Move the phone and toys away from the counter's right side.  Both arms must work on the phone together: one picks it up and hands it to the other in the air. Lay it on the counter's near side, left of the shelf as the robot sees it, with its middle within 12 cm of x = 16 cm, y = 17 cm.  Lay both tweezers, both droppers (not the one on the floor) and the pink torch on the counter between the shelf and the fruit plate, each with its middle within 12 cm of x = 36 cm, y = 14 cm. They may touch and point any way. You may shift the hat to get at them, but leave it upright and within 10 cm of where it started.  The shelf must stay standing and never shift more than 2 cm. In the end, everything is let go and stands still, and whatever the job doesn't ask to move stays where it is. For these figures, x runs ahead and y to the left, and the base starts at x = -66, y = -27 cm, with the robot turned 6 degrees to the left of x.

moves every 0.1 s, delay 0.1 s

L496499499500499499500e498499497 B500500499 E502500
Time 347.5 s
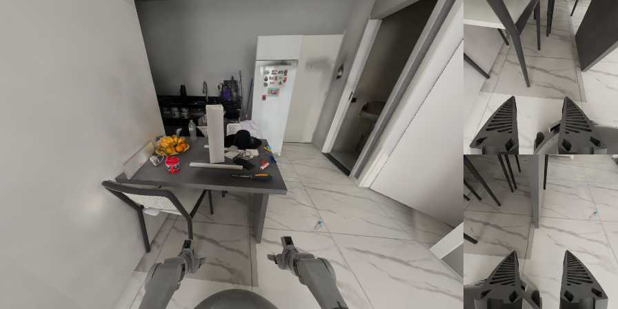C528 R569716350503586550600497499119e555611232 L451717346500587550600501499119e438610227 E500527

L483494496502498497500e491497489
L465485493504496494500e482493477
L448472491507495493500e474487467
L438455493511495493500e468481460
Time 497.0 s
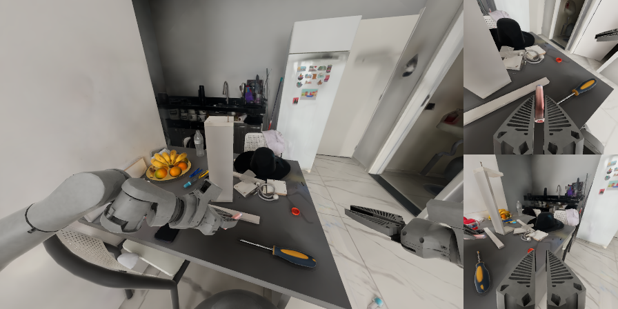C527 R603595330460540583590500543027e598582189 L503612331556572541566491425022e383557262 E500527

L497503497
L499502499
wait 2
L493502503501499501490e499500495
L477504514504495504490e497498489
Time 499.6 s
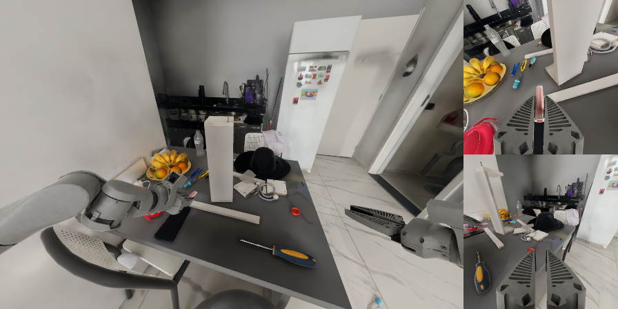C527 R603595330460540583590500543027e598582189 L454615367519568571587522456022e381554250 E500527

L494500567501497486490e510523528
L499501563501499487490e511520532
L503501556500500489490e512516532
L506500547500501492490e511511530
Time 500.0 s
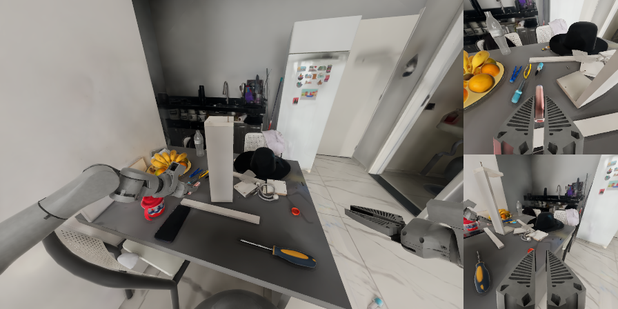C527 R603595330460540583590500543027e598582189 L453619387528566570590507458022e384561259 E500527

L506498536501502494490e509507525
L505495524502501497490e506504515
L502495512e503501507
L501495506
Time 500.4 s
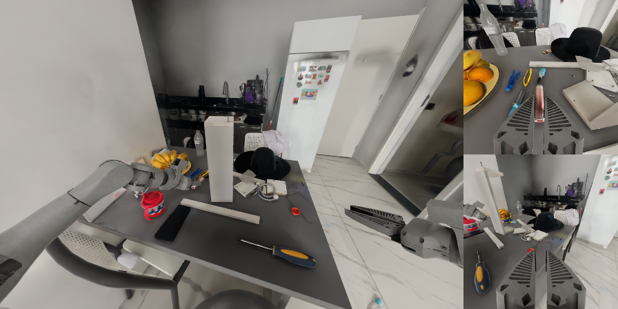C527 R603595330460540583590500543027e598582189 L455621398534564569590500456022e387564267 E500527

L500497504
L500497503
L500497503
L500498502
hold
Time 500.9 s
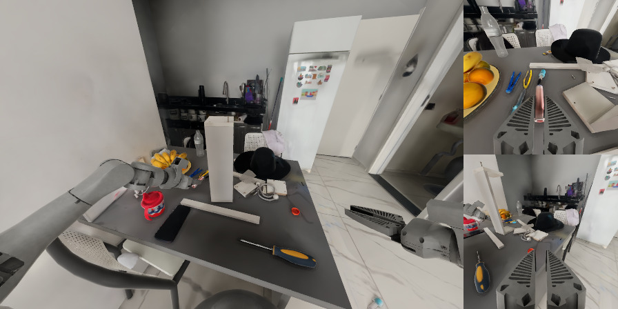C527 R603595330460540583590500543027e598582189 L455620399534563570590501456022e387564268 E500527

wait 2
L500507501e501501500
L501521502e502505499
L501526500e502507498
L501517497e501504498
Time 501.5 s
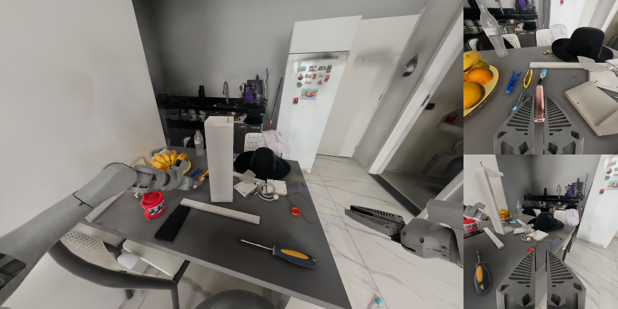C527 R603595330460540583590500543027e598582189 L455625400533563570590501456022e387565268 E500527

L501507498
L501503498
L500503498
L500502499
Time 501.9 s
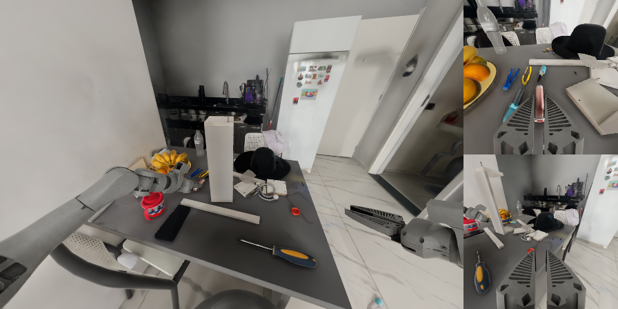C527 R603595330460540583590500543027e598582189 L455626400533563570590501456022e388566267 E500527

L500502499
L500502499
hold
L500500499499500499525
L500499499499500499525
L499493497500500500522
L498489494
L497488492
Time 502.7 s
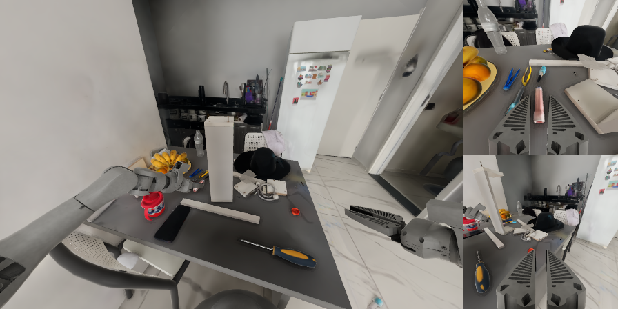C527 R603595330460540583590500543027e598582189 L455624399534563570590501456045e387565267 E500527

L496490492
L496489492
L496489492
L497489492
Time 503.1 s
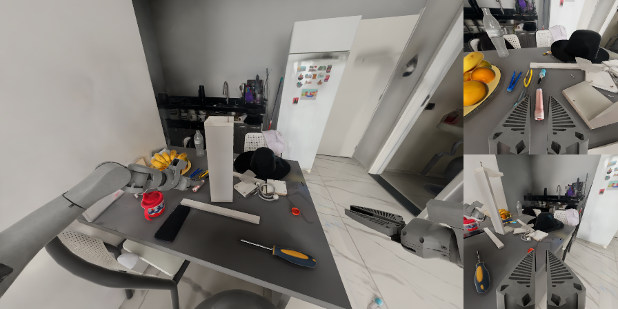C527 R603595330460540583590500543027e598582189 L454618397534563570590500456045e386563265 E500527

L498493494
L499498497
L499501498
hold
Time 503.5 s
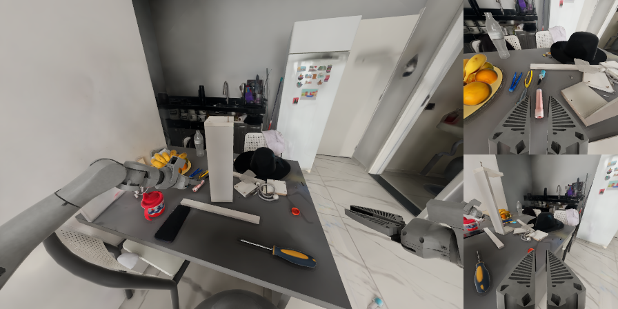C527 R603595330460540583590500543027e598582189 L453617396534563570590501456045e385562264 E500527

hold
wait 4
L499497497e499499497
L495490488500500499500e496497488
L491483477e493494478
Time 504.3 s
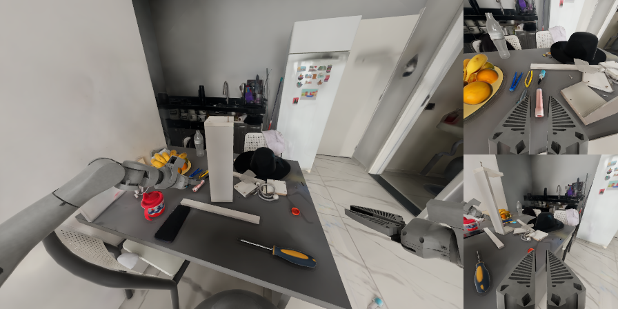C527 R603595330461540583590500543027e598582189 L452615395534562570590500456045e384561262 E500527

L492484467e491491472
L494486464e492489471
L496490467e494489475
L499498476498501502500e496493484
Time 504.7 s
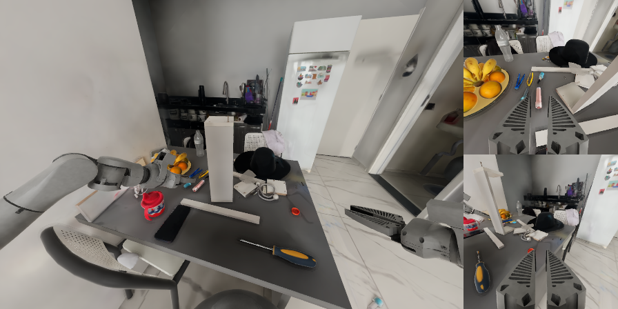C527 R603595330460540583590500543027e598582189 L449604384534562571590500457045e382558253 E500527

L501504488e499497493
L501503496
hold
hold
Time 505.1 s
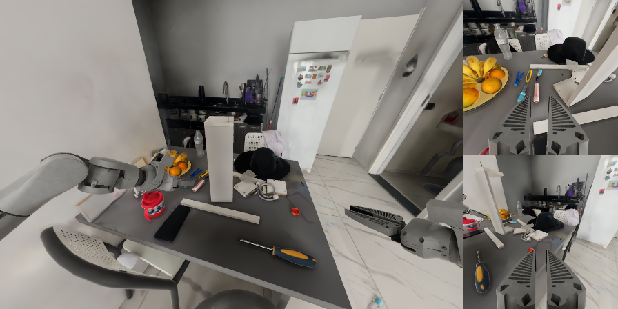C527 R603595330460540583590500543027e598582189 L449605379534563570590501456045e381556250 E500527

hold
hold
hold
hold
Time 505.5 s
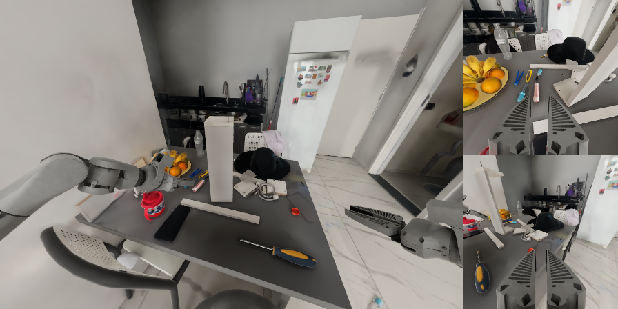C527 R603595330460540583590500543027e598582189 L449605379534563570590501456045e381556250 E500527

hold
hold
hold
hold
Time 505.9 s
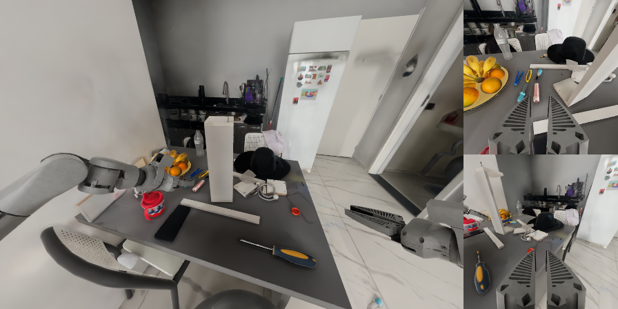C527 R603595330460540583590500543027e598582189 L449605379534563570590501456045e381556250 E500527

hold
hold
hold
hold
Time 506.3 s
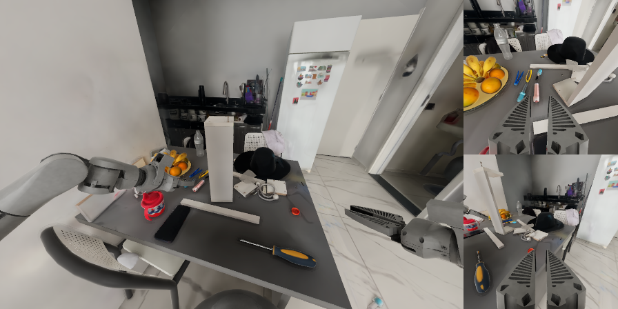C527 R603595330461540583590500543027e598582189 L449605379534563570590501456045e381556250 E500527

done
